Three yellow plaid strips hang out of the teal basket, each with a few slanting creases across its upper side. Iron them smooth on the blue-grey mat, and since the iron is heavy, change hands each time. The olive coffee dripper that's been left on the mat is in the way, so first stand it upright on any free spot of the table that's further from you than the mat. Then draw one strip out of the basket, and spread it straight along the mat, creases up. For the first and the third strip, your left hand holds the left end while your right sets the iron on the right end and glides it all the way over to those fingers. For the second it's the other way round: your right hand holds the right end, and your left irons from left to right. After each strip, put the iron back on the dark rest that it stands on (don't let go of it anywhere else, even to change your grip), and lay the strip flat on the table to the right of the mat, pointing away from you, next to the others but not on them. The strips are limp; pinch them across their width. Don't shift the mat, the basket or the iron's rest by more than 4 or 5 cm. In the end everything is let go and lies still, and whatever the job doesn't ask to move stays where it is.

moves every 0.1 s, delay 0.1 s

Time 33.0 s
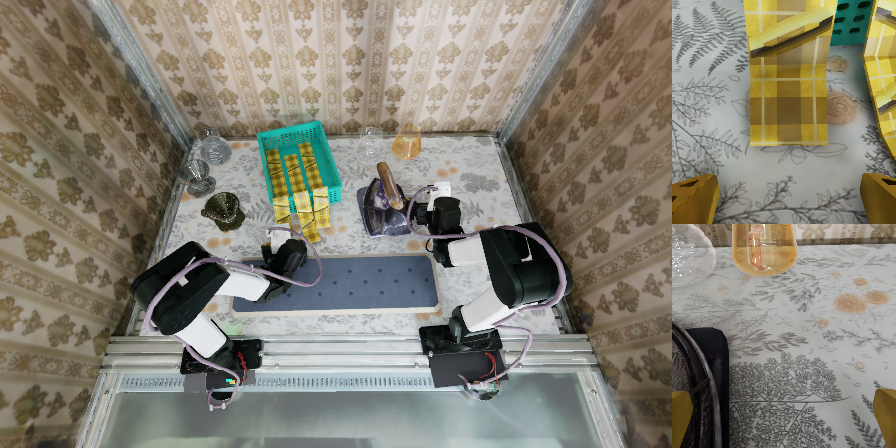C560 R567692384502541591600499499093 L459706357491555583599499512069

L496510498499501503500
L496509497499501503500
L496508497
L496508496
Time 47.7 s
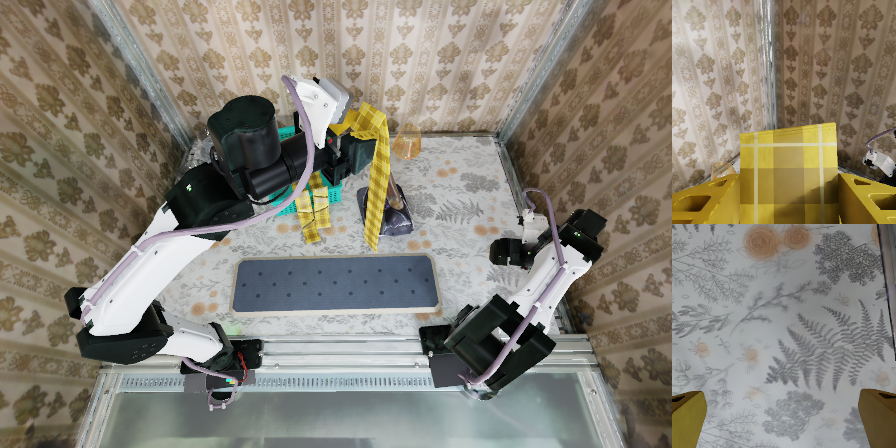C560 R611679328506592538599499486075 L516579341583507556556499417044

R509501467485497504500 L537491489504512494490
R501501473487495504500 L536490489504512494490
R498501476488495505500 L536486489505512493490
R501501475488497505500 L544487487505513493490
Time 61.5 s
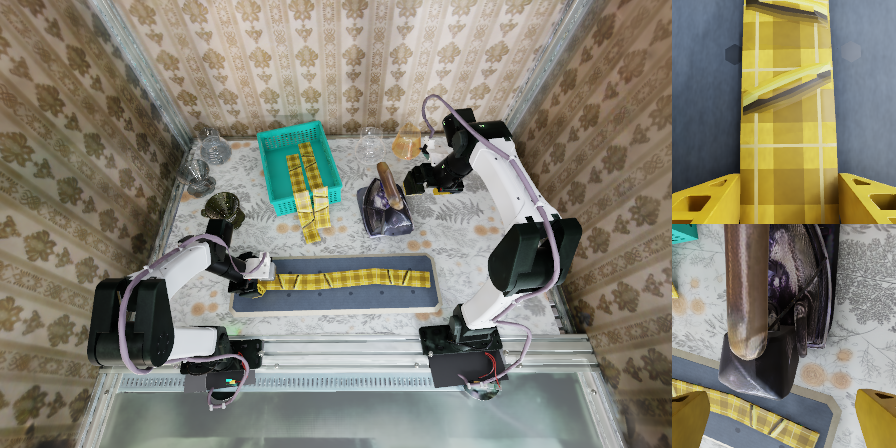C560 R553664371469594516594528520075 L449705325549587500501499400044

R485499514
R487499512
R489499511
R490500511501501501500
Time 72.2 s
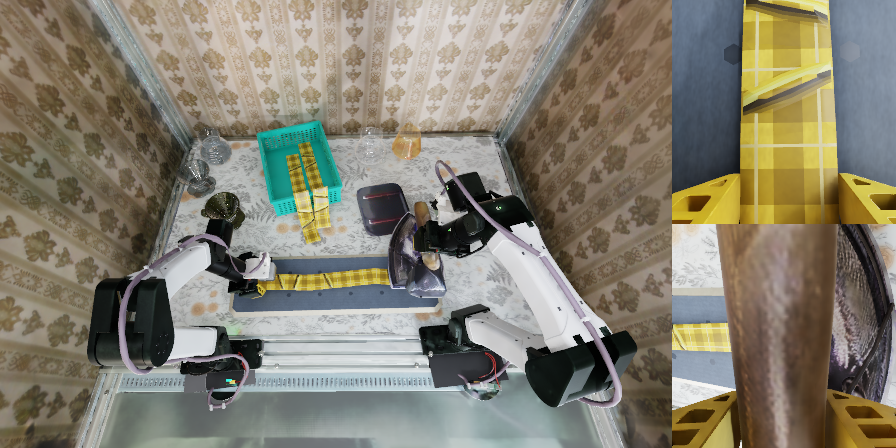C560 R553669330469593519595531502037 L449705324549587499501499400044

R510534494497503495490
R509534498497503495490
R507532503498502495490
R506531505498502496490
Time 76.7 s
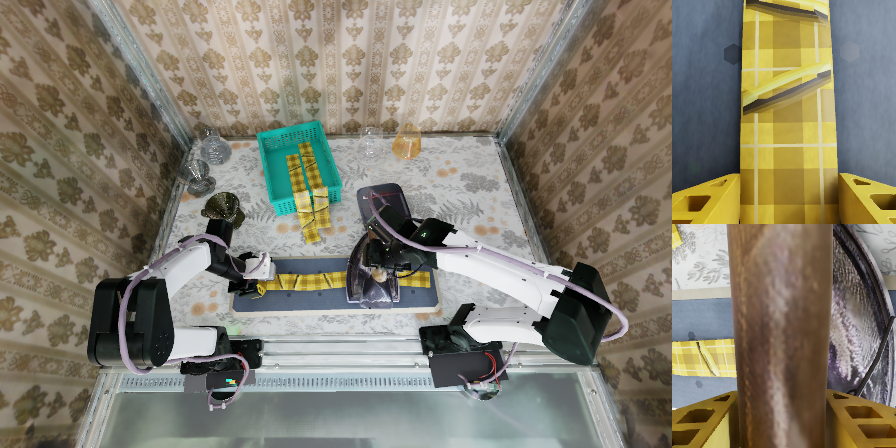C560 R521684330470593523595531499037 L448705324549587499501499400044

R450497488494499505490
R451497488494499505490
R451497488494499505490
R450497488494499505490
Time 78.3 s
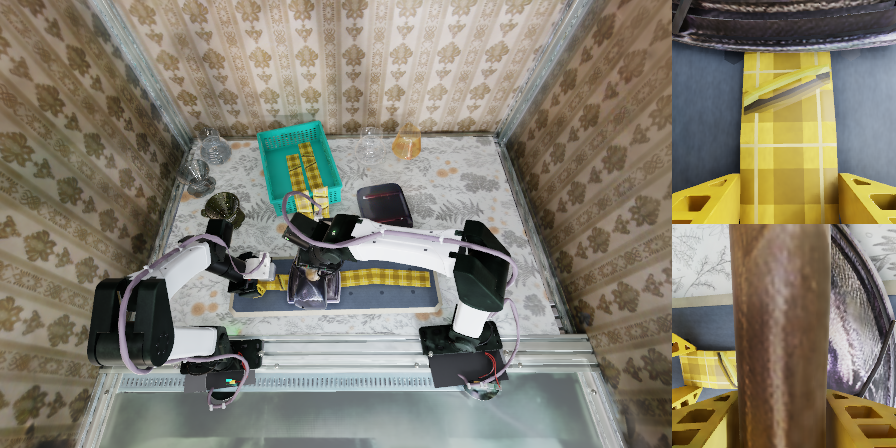C560 R482684330471593523595530497037 L448705325549587500500499400044

R467499484495497504490
R465500484495497505490
R465501484495496506490
R463502483496496506490
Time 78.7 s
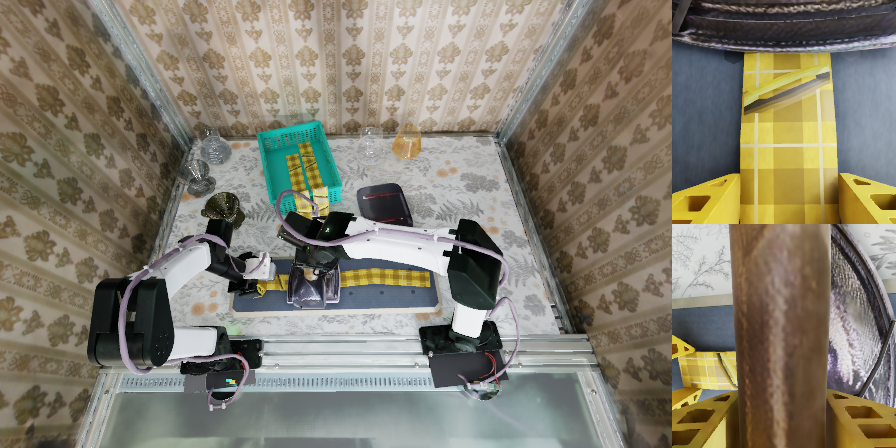C560 R482683330475594523596527496037 L448705324549587499501499400044

R461503483496496506490
R461504483496496506490
R462505484495496506490
R466506483495496506490
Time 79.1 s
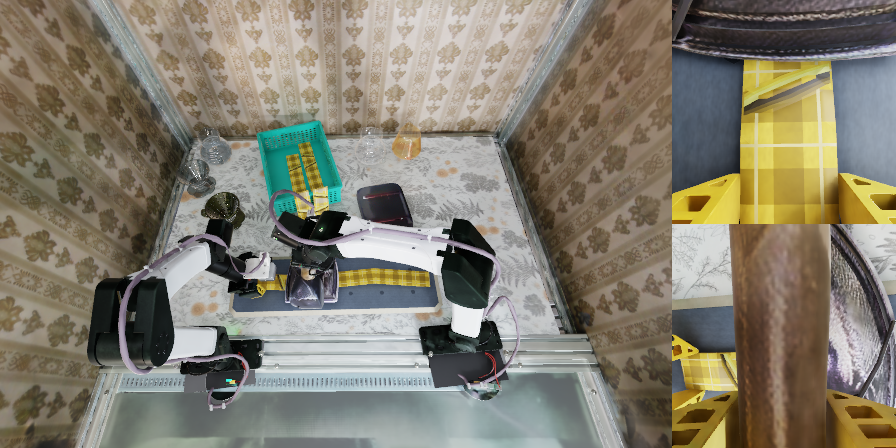C560 R479683331476594524597525496037 L448705324549587499501499400044

R469506482495496506490
R471506482495497506490 L502499500
R472506482495496506490 L502499500
R472506482495496506490 L502499500
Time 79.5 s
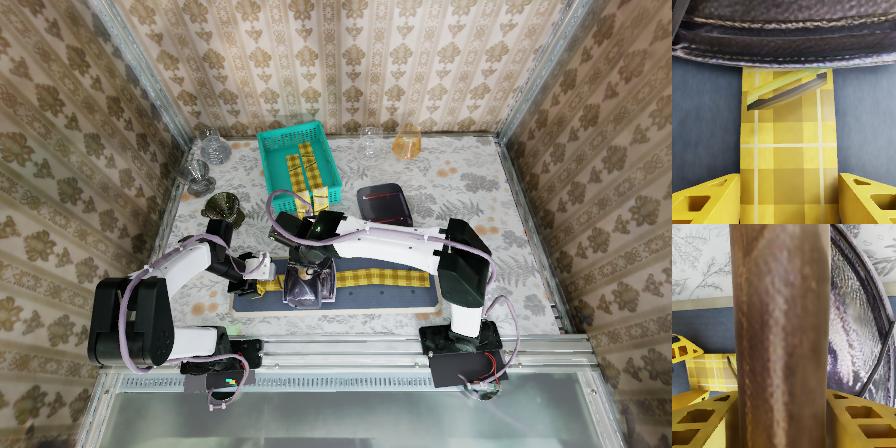C560 R478683331476594524597525496037 L448705324548588499501498400044

R472506482495496506490 L502499500
R472506483495496506490 L502499500
R472506482495496506490 L502499500
R472506482495496506490 L502499500
R472506483495496506490 L502499500
R470504482495496507490 L502498500
R468502482495496508490 L502498500
R466502482495496508490 L501498500
R465501482495496508490 L501498500
R466503482495496507490 L501498500
R468505482495496506490 L502498500
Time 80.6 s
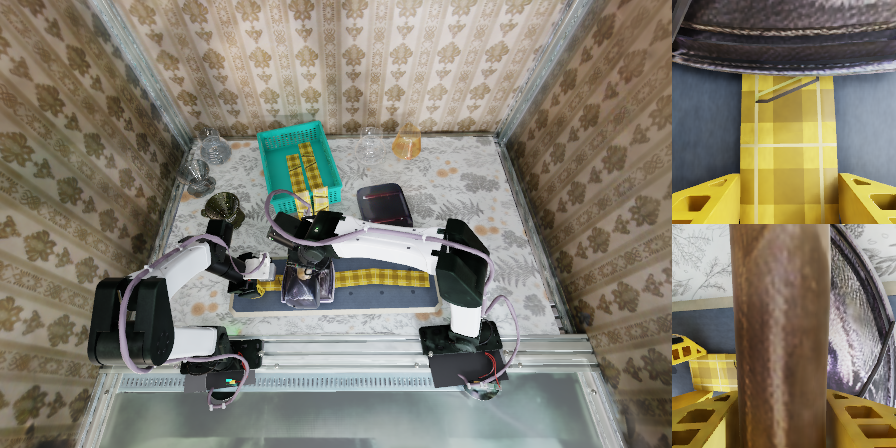C560 R477683331476594524596526496037 L448705324548588499501498400044

R471506482495496505490 L502498500
R474506482495496504490 L502498501
R476506482495495504490 L502498501
R477506482495495504490 L502498501
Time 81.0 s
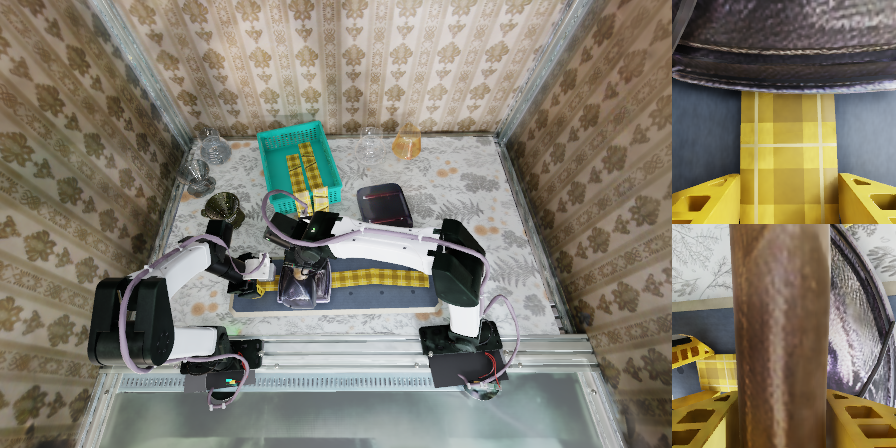C560 R475683331475594524596527496037 L448706324548588499502498400044

R477506482495495504490 L502498501
R477507482495496504490 L502498501
R477506482495496504490 L502498501
R478506482495496504490 L502498501
R478506482495495504490 L502498501
R477506482495495504490 L502498501
R477505482495495504490 L502498501
R476503482495496505490 L502498501
R475501482495496505490 L502498501
R474498482495495506490 L502498501
R474498482495495506490 L502498501
R475498482495495506490 L501498501
R476498482495496506490 L501498501
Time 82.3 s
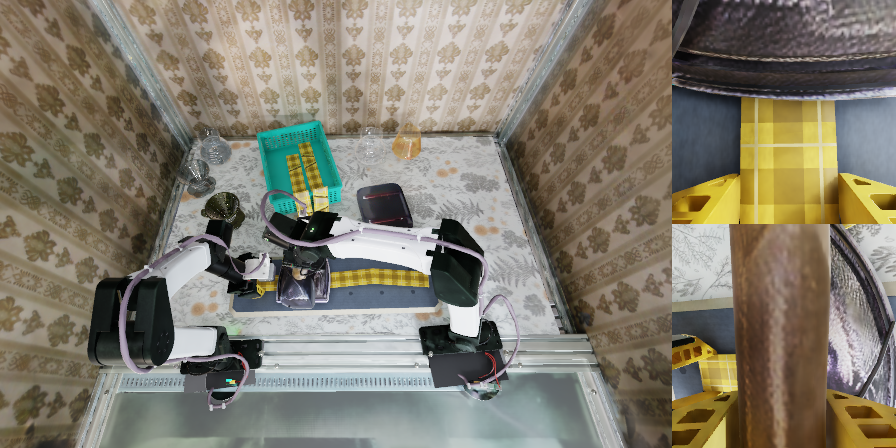C560 R475683331475594524596527496037 L448706324548588499502498400044

R476498482495496506490 L501498501
R476499482495495506490 L501498501
R476499482495495505490 L501498501
R476501482495495505490 L501498501
R476502482495496504490 L502498501
R477503482495496504490 L502498501
R477504482495496503490 L502498501
R479504482495496503490 L502498501
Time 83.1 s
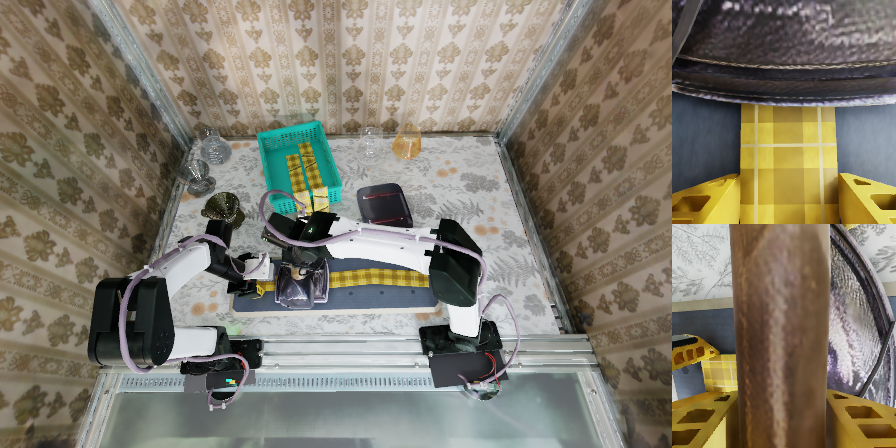C560 R474683331474594524596528496037 L448706324548588499502498400044

R479504482495496503490 L502498501
R481504482495496503490 L502498501
R481504482495496503490 L502498501
R481504482495496503490 L502498501
R481504482495496503490 L502498501
R481504482495496503490 L502498501
R481504482495496503490 L502498501
R481502482495495503490 L502498501
R482500482495496503490 L502498501
R482496482495496503490 L502498501
R482491482495496504490 L502498501
R483489482495496504490 L501499501
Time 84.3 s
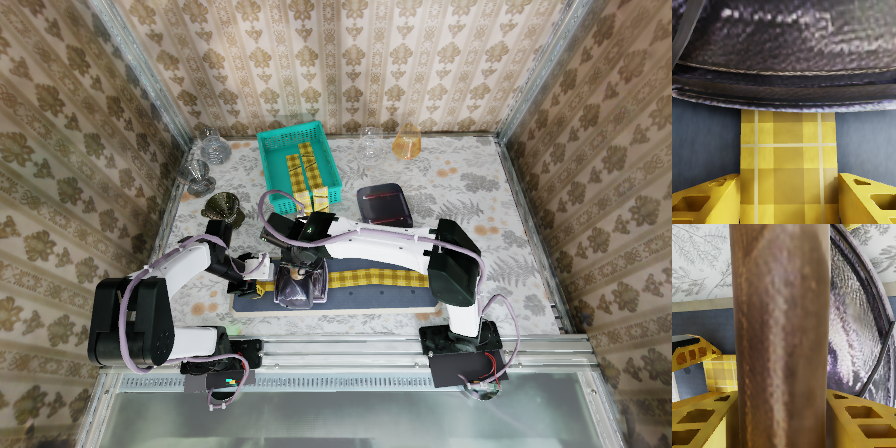C560 R473683331474594524596528496037 L448705324548588499502498400044

R484488482495496504490 L501499501
R484488482495496504490
R484489482495496504490
R484489482495496504490
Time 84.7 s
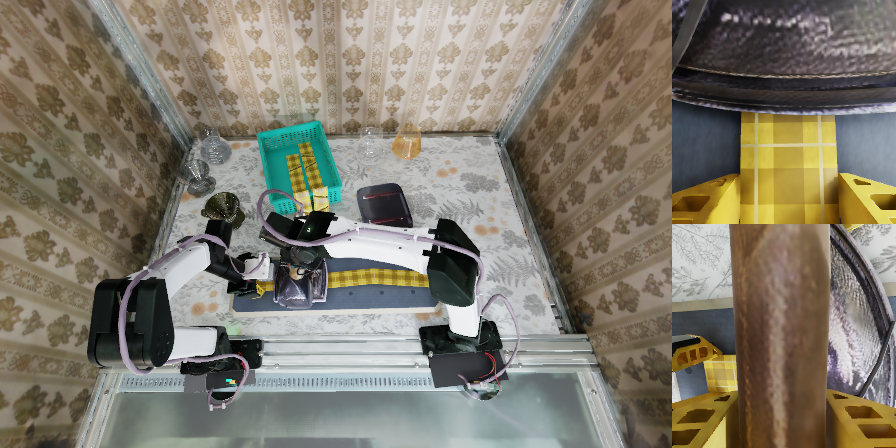C560 R473682331474594524596527496037 L448705324548588499502498400044

R484489482495496504490
R484489482495496504490
R485489482495496505490
R485489482495496505490
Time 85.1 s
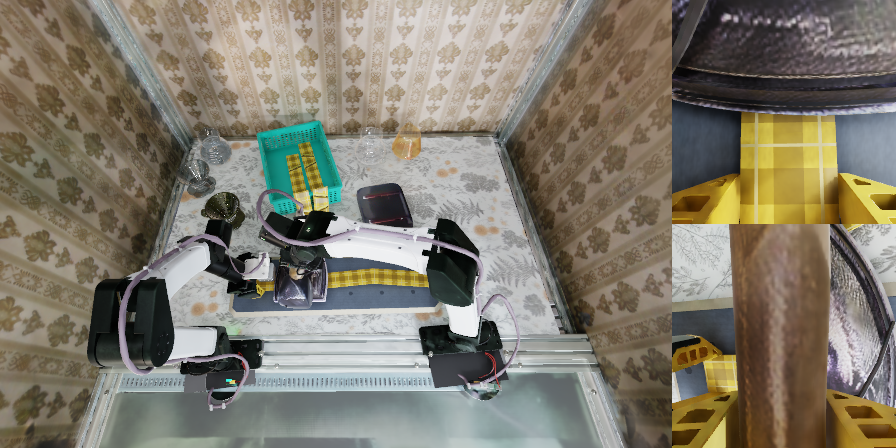C560 R473682331474594524596527496037 L448705324548588499502498400044

R485489482495496505490
R489485484495496505490
R494481486495496505490
R505470491495496505490
R517459496496496505490
R521455497497496504490
R523452495498496504490
R518455493499496504490 L495505500500499503490
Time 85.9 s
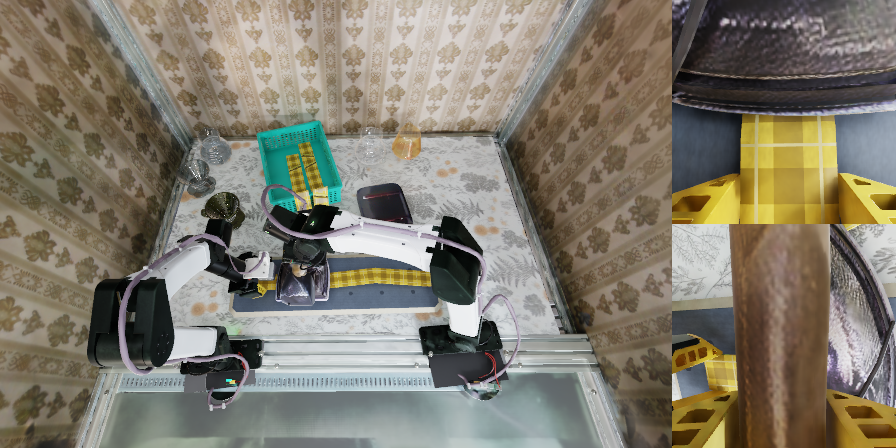C560 R476681332474595520596527496037 L450703324554584499500499400044

R513458491500497505490 L491508499499498506490
R509459491500497506490 L489509499499498508490
R507458491501498507490 L489509499499498508490
R506458491501498507490 L489509499499498507490
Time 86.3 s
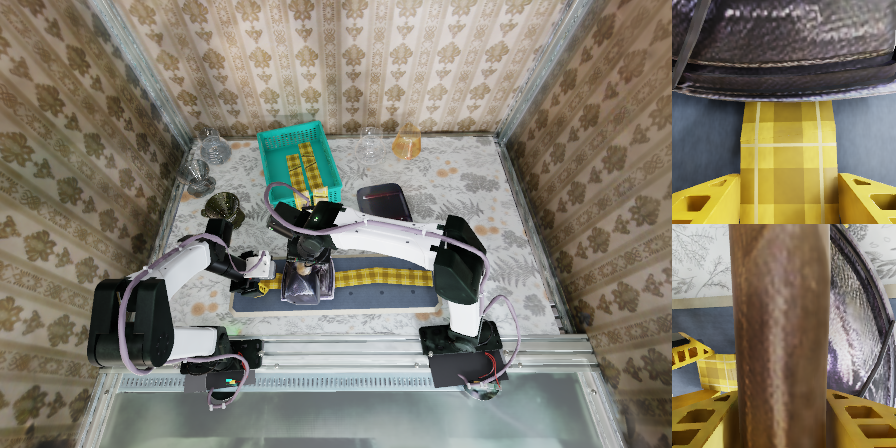C560 R477681332476595519597525497037 L451703325555584499500499400044

R506458491501498507490 L489509499499498507490
R505459493502499507490 L489509499499498507490
R502459497503499509490 L490509498499498507490
R496461500503500511490 L491508497498499506490
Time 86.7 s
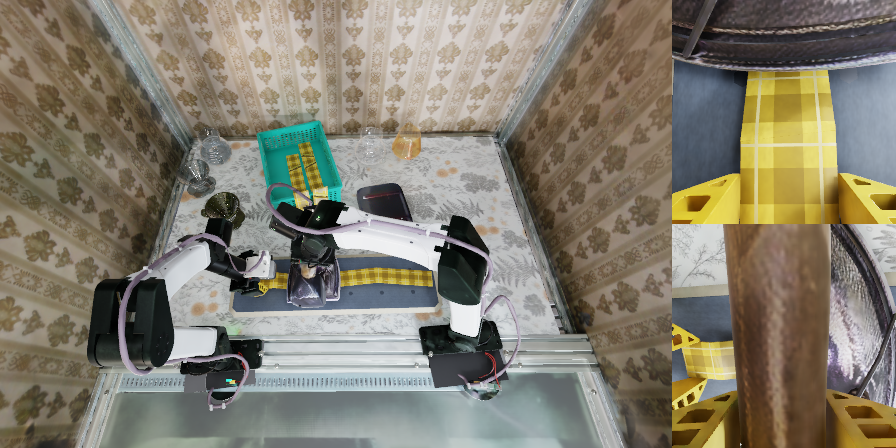C560 R482678330479597515598522497037 L450703325553585501500501400044

R490467503504500511490 L493507496497499505490
R488478504503500509490 L496506495497499503490
R488489505502500506490 L498504495497499502490
R491496504501500504490 L499503495
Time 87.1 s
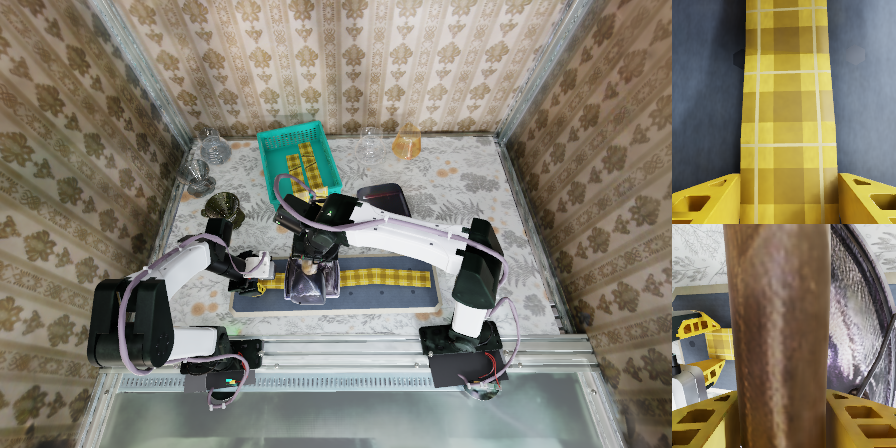C560 R481670329472594518596529498037 L449704325549587500501500400044

R492499503 L500501497
R492499503 L501501498
R492499503 L501501498
R493499503 L501501498
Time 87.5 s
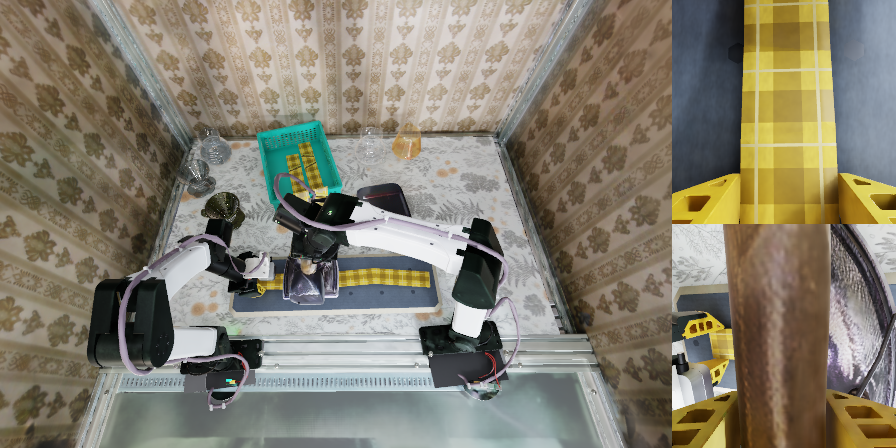C560 R481670329471594518596529499037 L448705325549587500501500400044

R494499502 L500501498
R496500502 L501501498
R498501501 L501501498
R498502501 L501501498
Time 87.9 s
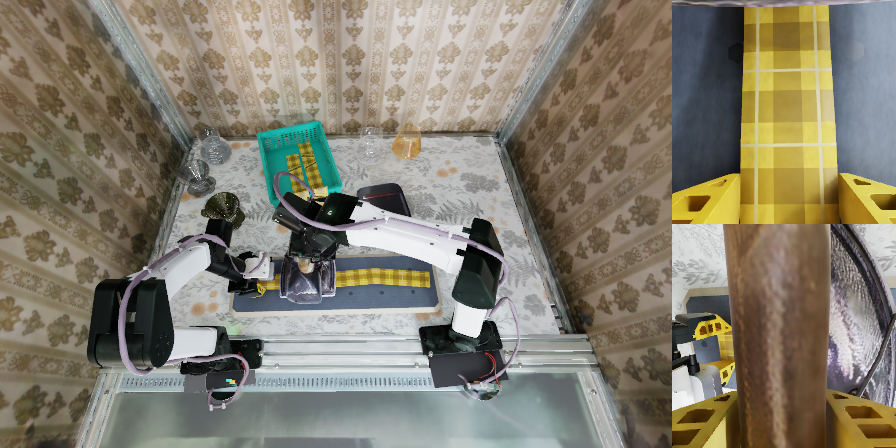C560 R479670330469593518595532499037 L448705325549587500501500400044

R499502500
R499502500
R499502500
R500502501
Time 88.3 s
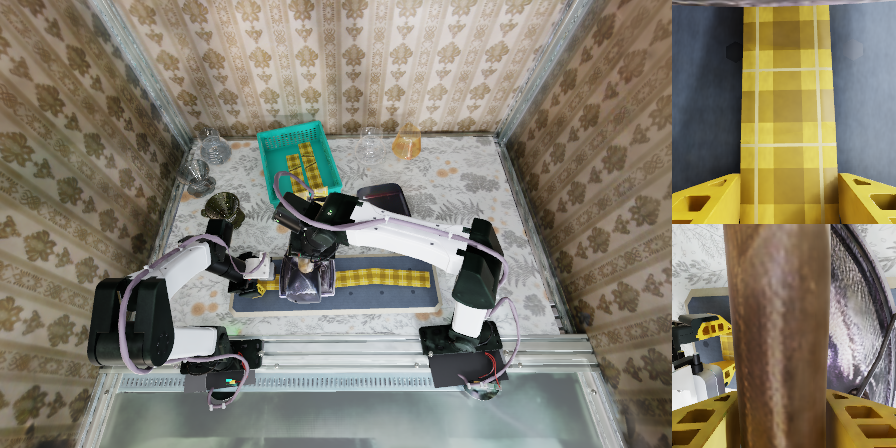C560 R479669330469593518595532499037 L448705325549587500501499400044

R500503500
R500503500
R500503500
R504503500
R507503500
R516503501 L500499499
R526503502500498499490
R540504505 L500497499
R553500507500497499490 L501494500
R545496504 L501494501
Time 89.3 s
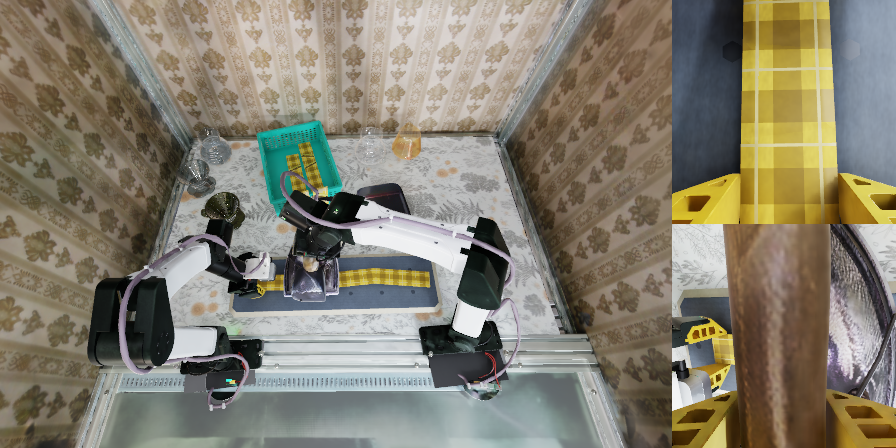C560 R486672332469594517595532500037 L448705324549587498501498400044

R543494506500496500490 L500492503
R541497507500495501490 L500490505
R541503506499494500490 L500489506503500499490
R544506510498495499490 L501488508504500499490
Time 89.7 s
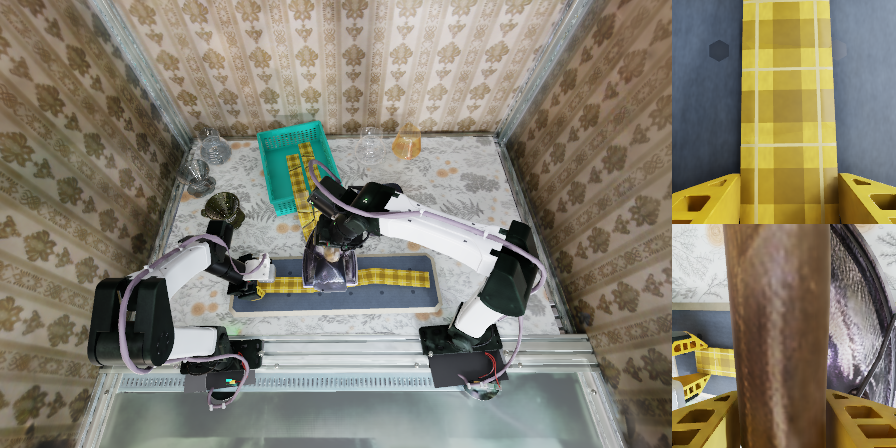C560 R497669338467593518594533502037 L448705322549587496501495400044

R544507514498495499490 L501488509505500499490
R540507512497494499490 L501487511505500499490
R538507513497493499490 L502488511505500499490
R535507513496492500490 L503488512506500499490
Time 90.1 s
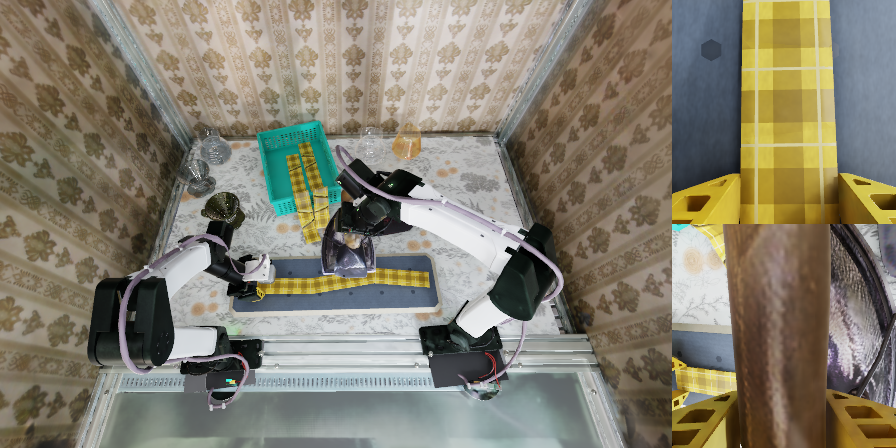C560 R509669348468593520595532502037 L448705322549587495501494400044

R531508510495492500490 L504489512506500499490
R529509511494492500490 L507489512506500499490
R527509513494492500490 L510489512506500499490
R523510512493492501490 L512489512506500499490
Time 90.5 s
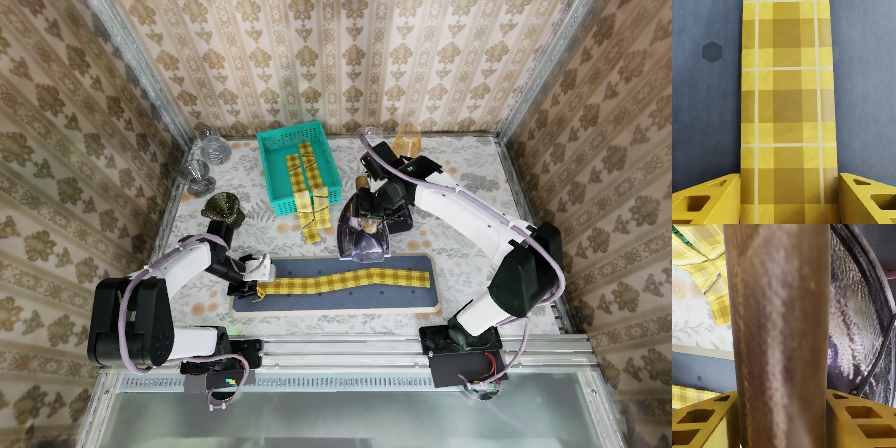C560 R520669357467592521595532505037 L449705321549587494501492400044

R520511516492493501490 L512489514507499499490
R518513520492493502490 L513489516508499499490
R514512517492493502490 L512490517509499499490
R515516517492493503490 L514491518509499499490
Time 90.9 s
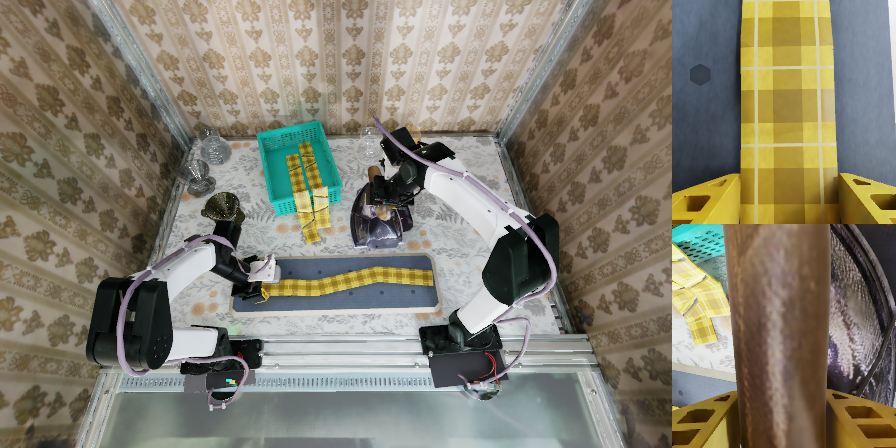C560 R528670368469593521595531506037 L452704320548587492500491400044

R515519516491492503490 L515491518509499499490
R509518506490493504490 L512491518509499499490
R507523503490493504490 L512491518509498499490
R504524498491494504490 L512492518509498499490
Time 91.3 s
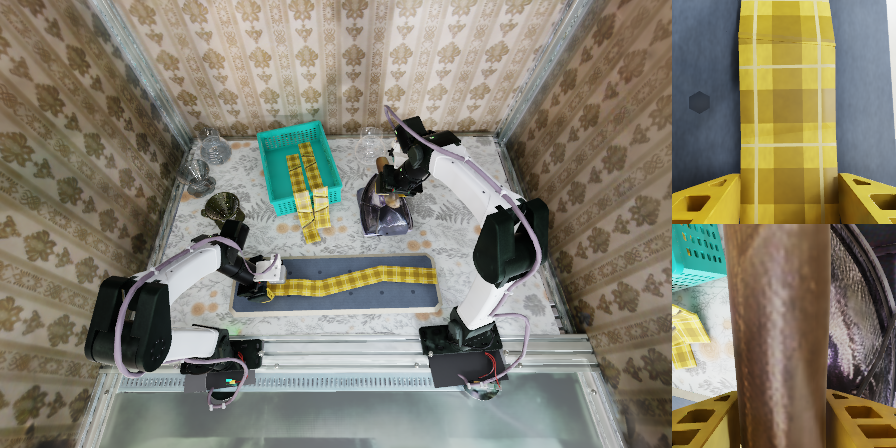C560 R535674377470593521595529508037 L456704320548587492501491400044

R500522496491494505490 L512492518509499499490
R498523496492495506490 L510492517509499499490
R497523495492496507490 L508492517509499499490
R496524493492497507490 L507492517509499499490
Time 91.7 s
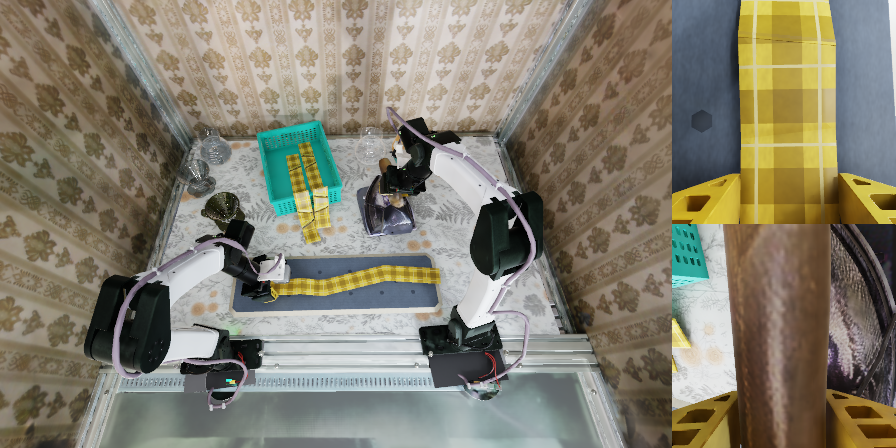C560 R537678380470593520595529510037 L458704321548587492501491400044

R495524490491497506490 L506492517509499499490
R495526485490497506490 L505492517509499499490
R495528482488497505490 L504492517509499499490
R495530479488497505490 L504492516509500499490
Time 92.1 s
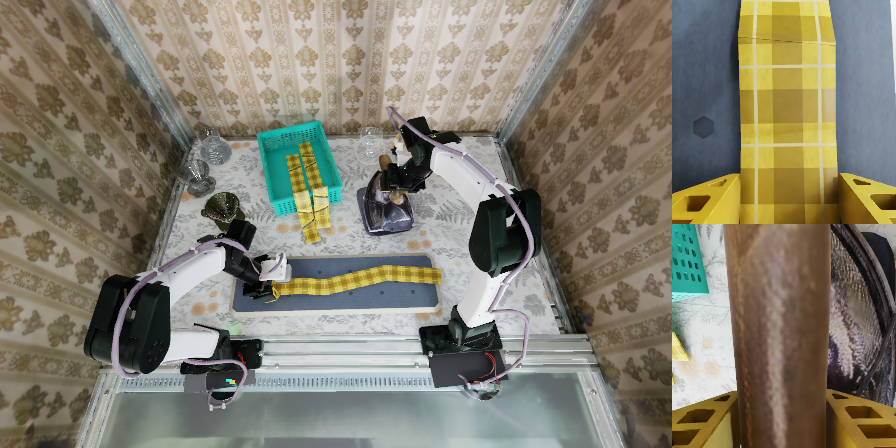C560 R537679383469592522595529512037 L459704321549587493502491400044

R496531479487497505490 L504492516509500499490
R496530479488498505490 L503493515508500499490
R495528479488498505490 L502494512506500500490
R495525480489498505490 L501496509504500500490
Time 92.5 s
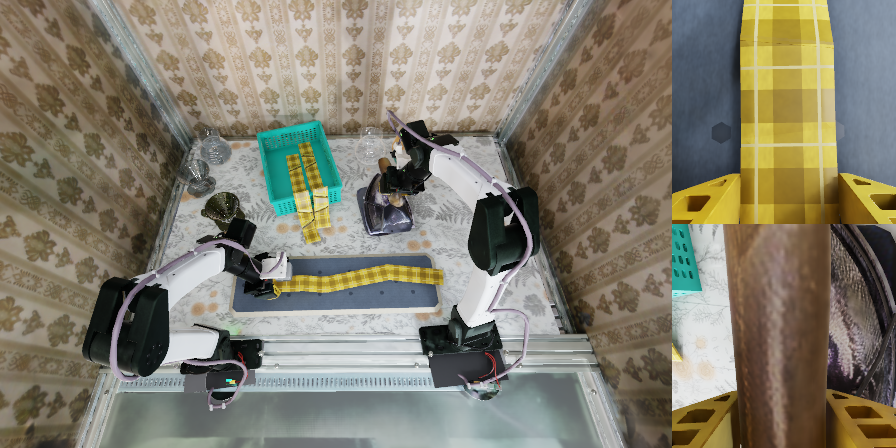C560 R537682382469593521595529512037 L460703323550587497502496400044

R495522480489498505490 L500497506503500500490
R495521480489498505490 L500498503
R495521479488498505490 L500499501
R496522478488498505490 L500499501
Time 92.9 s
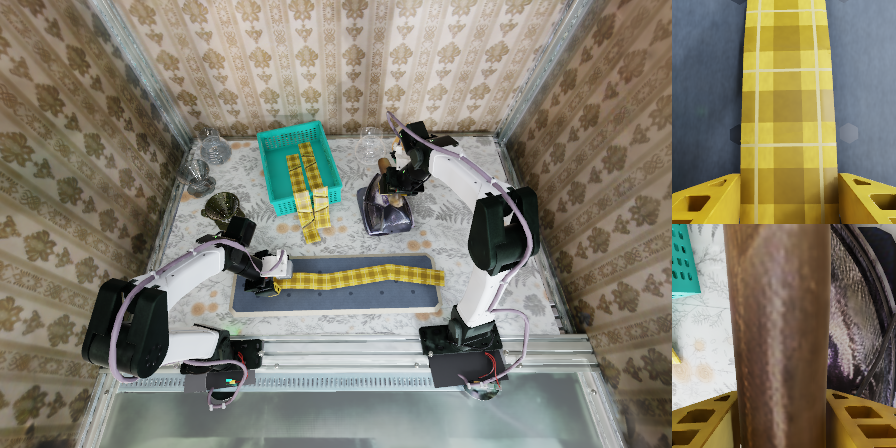C560 R537682383469592522595529512037 L460702325550587500502499400044

R496522478488498505490 L500500500
R496520479488498505490
R496513483490498504490
R495512484491498502490
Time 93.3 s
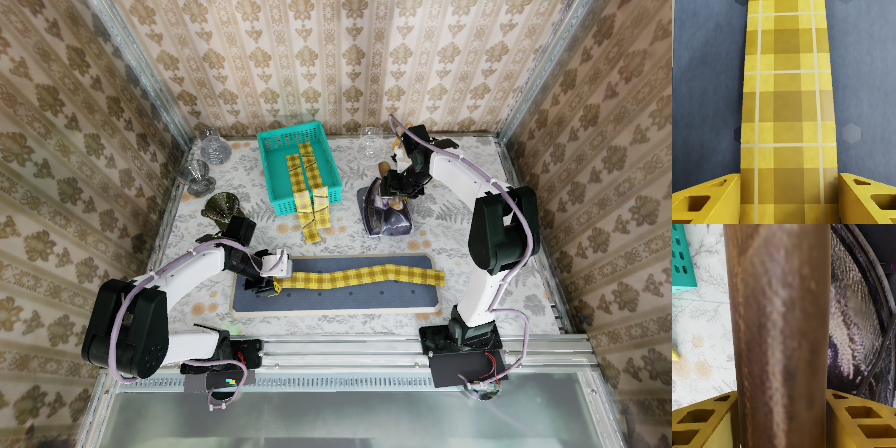C560 R538685381466592519594532511037 L460702325550587500502499400044

R496512484491498502490
R497511485491499502490
R497511485492499502490
R497511485492499501490
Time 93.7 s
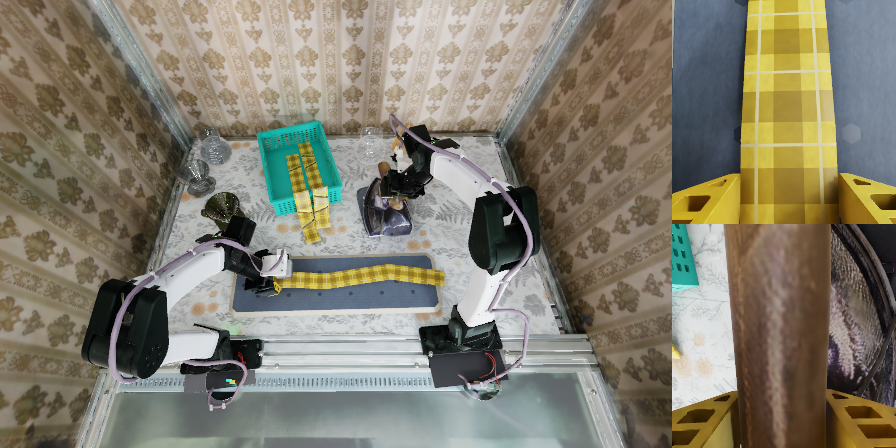C560 R537685381465592519593534512037 L460702325550587500502499400044

R497511485492499500490
R497511485492499500490
R497511486493499500490
R498505494493499500540
R500501501493499500540
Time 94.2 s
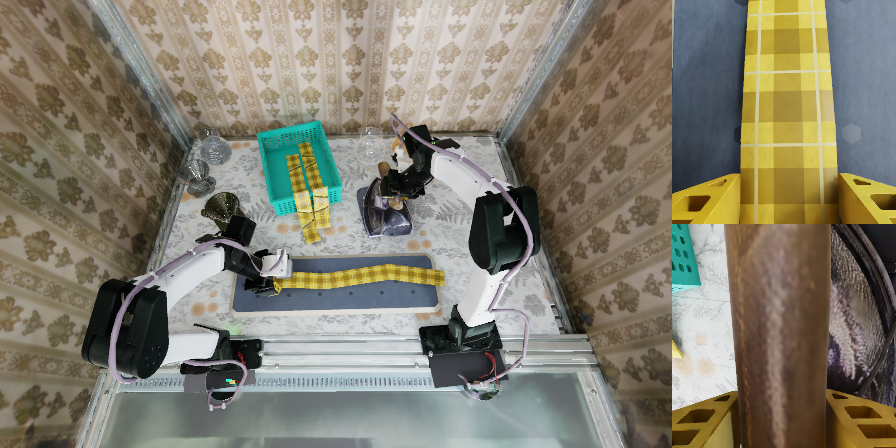C560 R537685381463591518593536512041 L460702325550587500502499400044

R501501502494499499534
R512504505497502492500
R519508503499503489500
R519508504499503489500
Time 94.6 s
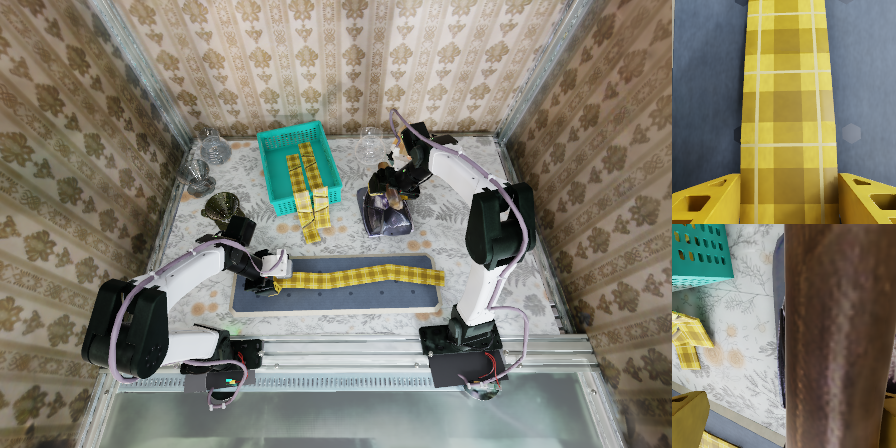C560 R532683381454588512589544513075 L460702325550587500502499400044

R519508504499503489500
R519508504499503488500
R518508503500502489500
R517508503501502489500
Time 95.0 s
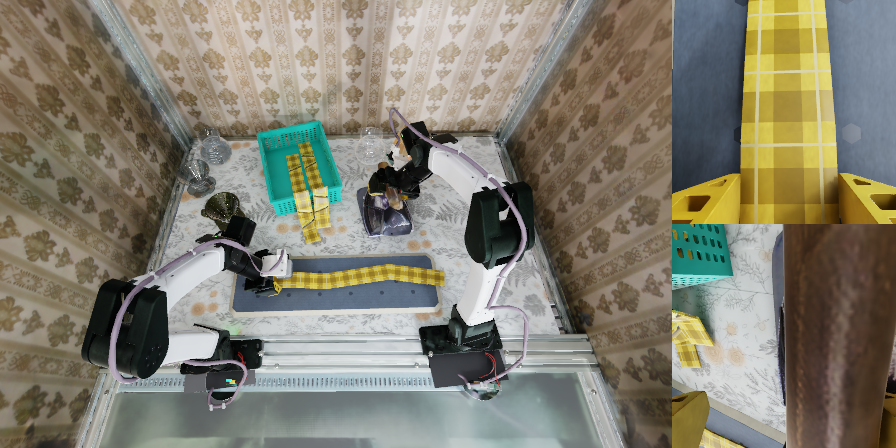C560 R532683380455589510589544512075 L460702325550587500502499400044

R516508504502502489500
R515507505502503490500
R513506506502502492500
R510504505502502494500
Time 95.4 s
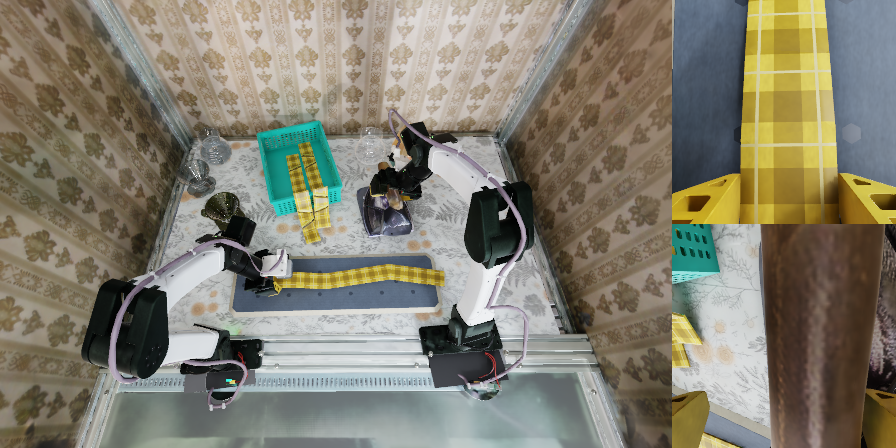C560 R535684380460591511591539511075 L460702325550587500502499400044

R507502504502501496500
R504501503
R502500502
hold
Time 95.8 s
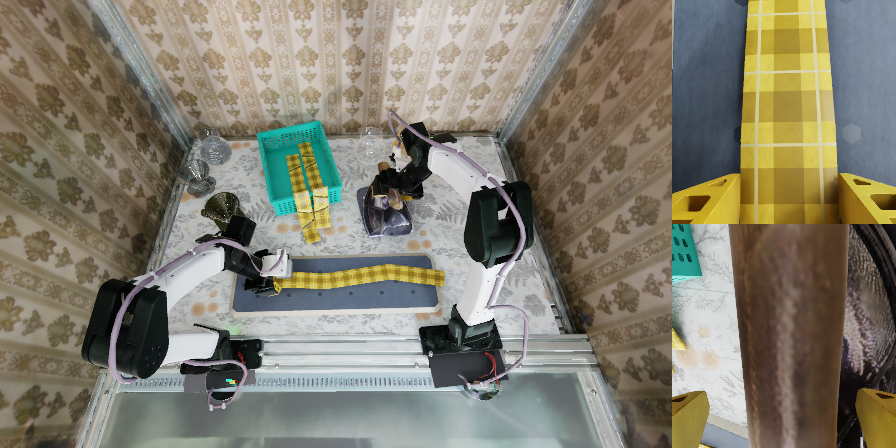C560 R537685381464593512593535511075 L460702325550587500502499400044

hold
hold
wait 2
R502490499 L499500499500500500518
R504481498 L499500499500500500518
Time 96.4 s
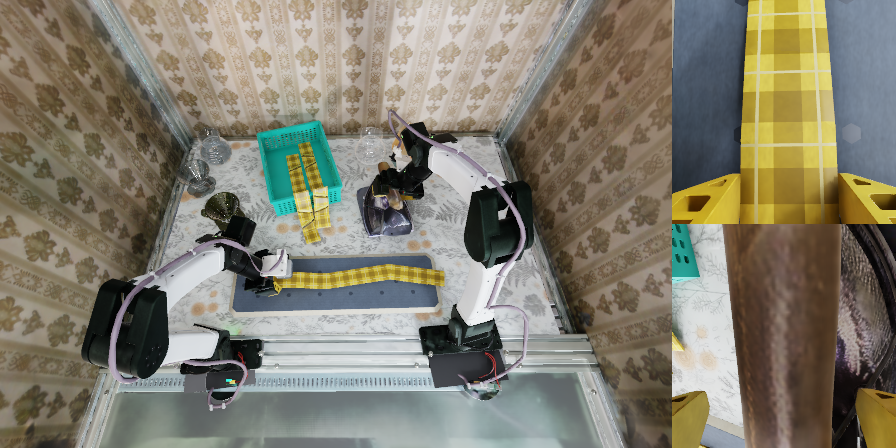C560 R537685381464593512593535511075 L460702325550587500502499400045

R509468494501499500500 L497494499500500500516
R512457489501497500500 L494488499
R514454484501495500500 L493483499
R516459474503490500500 L486471502501497500500
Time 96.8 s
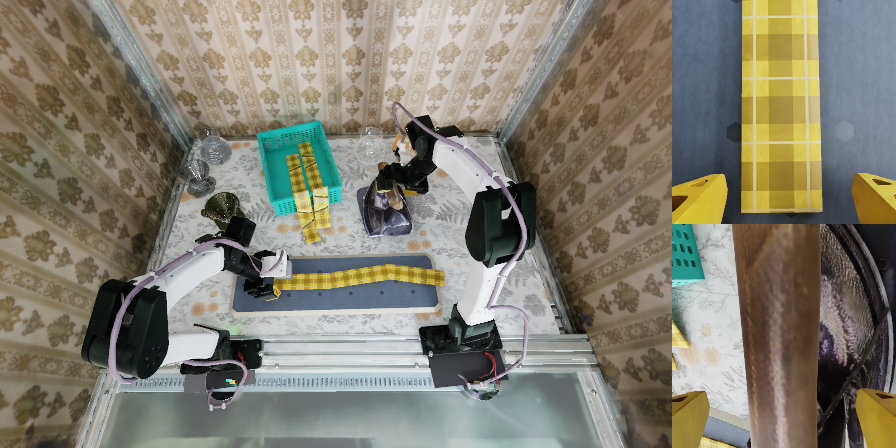C560 R540678382465593512593534512075 L459702324549587498502496400061

R518467466504485499500 L480461504501494501500
R515476463504484499500 L479461502501494501500
R516486457503480498500 L475469498498489502500
R518494452503477498500 L471477493496485503500
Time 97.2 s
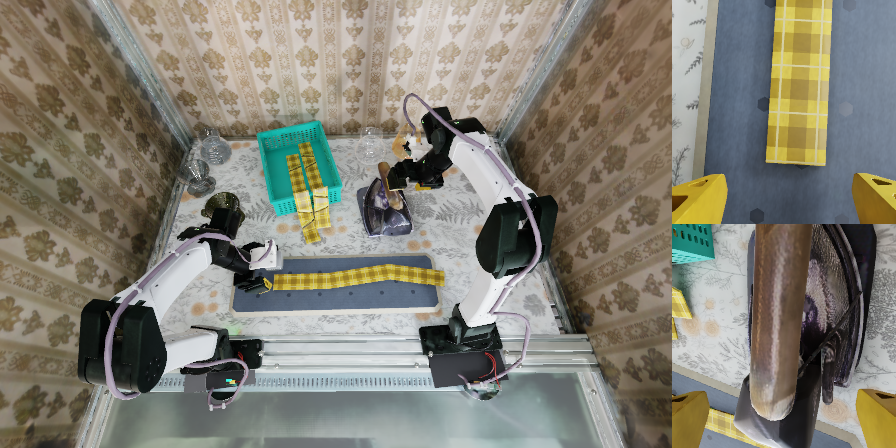C560 R546669375465593514592530526075 L453691326549587504511499401061

R513496461502482499500 L476485494496487502500
R514495461504480499500 L476486496497485503500
R514494460506478499500 L474486498496482503500
R511496464504481499500 L478488500497484503500
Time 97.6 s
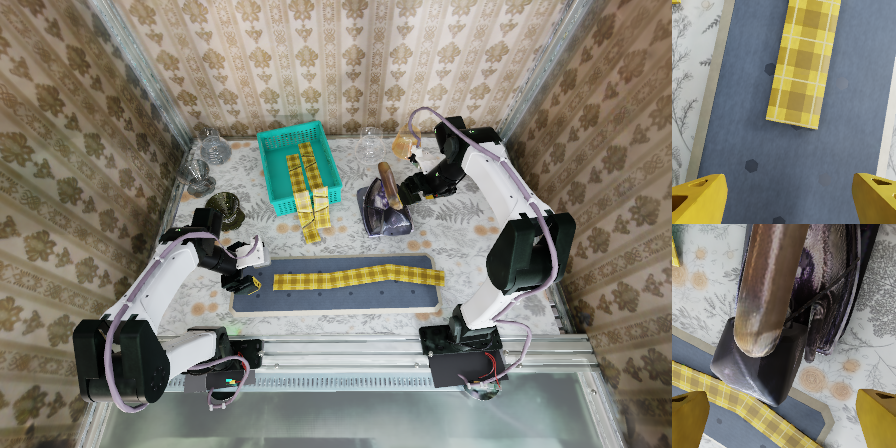C560 R553669365467594511586525544075 L445689325546588508527494404061

R512496461504480499500 L476487501498482503500
R514498459505477499500 L474487500497480504500
R512501464503482499500 L477488501498483503500
R513502462503480499500 L476487501498482504500
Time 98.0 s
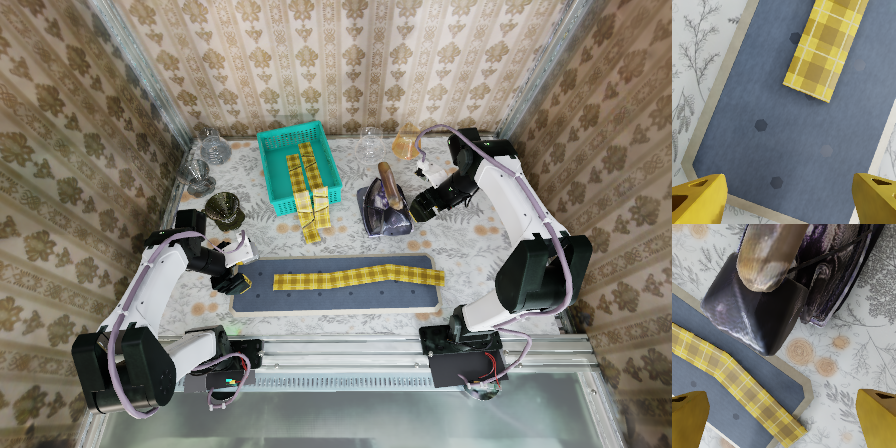C560 R559669355468594510578520560075 L438687325542590513544493411061

R513506461505477499500 L474487500497480504500
R511507465502481499500 L477487500498483503500
R511510463503480499505 L476487501498482504505
R512514463504478499505 L474487500497480504505
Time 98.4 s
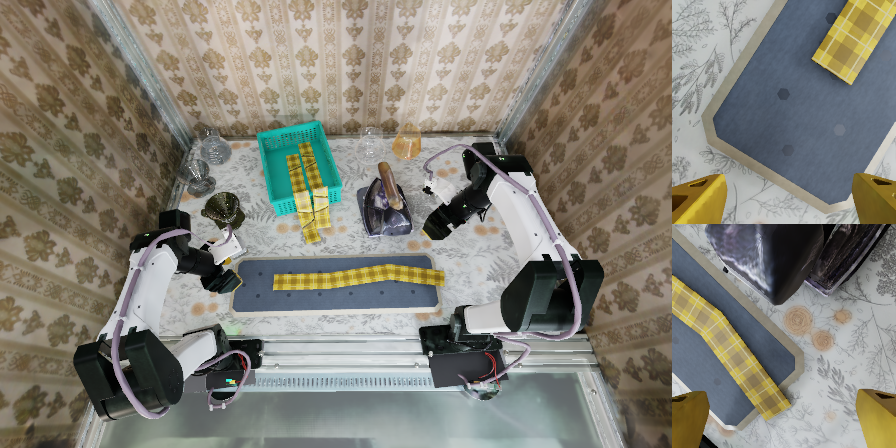C560 R563671347468594510566515574077 L432685325538591517558491419063

R511514466503481499500 L477488500498483504500
R511516469505480499505 L476487500498482504500
R511520469506479498505 L475487500498481504500
R511521470505481499500 L476487500498482504500
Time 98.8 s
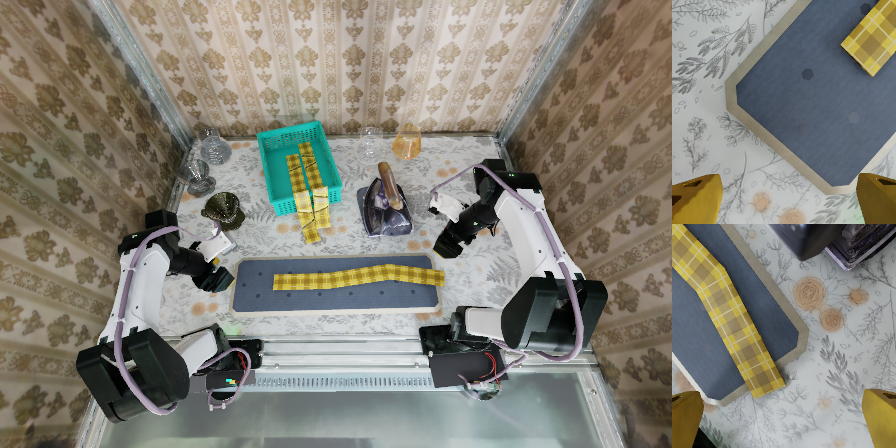C560 R569677338469595507553511584084 L425683326532592520572490432065

R512522473506480498505 L475487500498481504500
R513524475508478498505 L474487499497481504500
R512524476507480498500 L475488499497482504500
R509519479506482498500 L472488500497480504500
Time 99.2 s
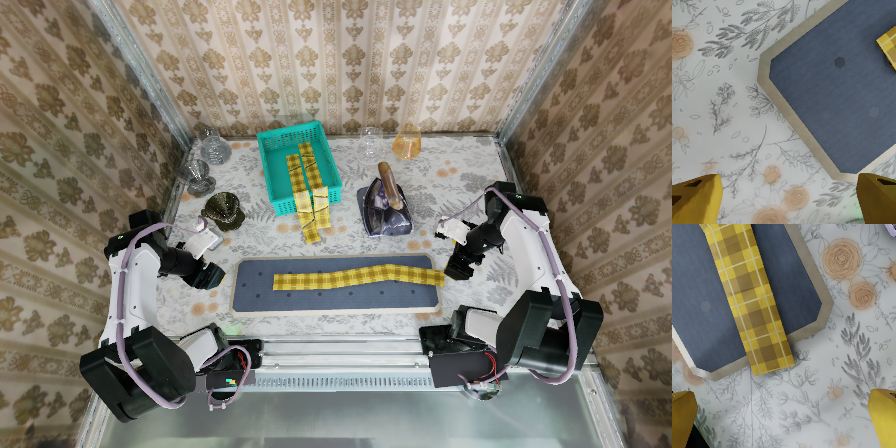C560 R574685329469595506538507592088 L418681326526594524584491446065

R507516484506483498500 L469488499496477504500
R504511488504488498500 L465488499495474504500
R501507491503492499500 L463488499495473504500
R498502495502495500500 L463489499494472504500
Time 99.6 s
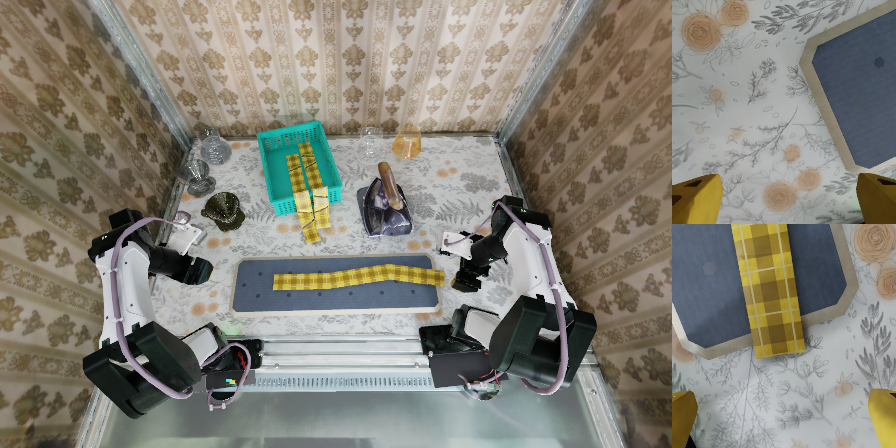C560 R576688326471595507527501596088 L409678326517595526594492467065

R498502495 L463489498494472504500
R497502494 L463488498494472505505
R497502494 L465489498494474505505
R497502494 L472490498495479504500
